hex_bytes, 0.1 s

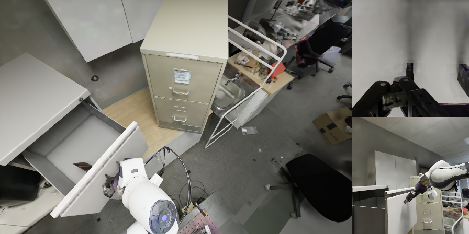R -245 610 117, -64 65 42, -54 1 -84, 55. Camera 1178, 0 86 51, 100 0 0

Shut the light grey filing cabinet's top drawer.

7A37FE8778087E6809609
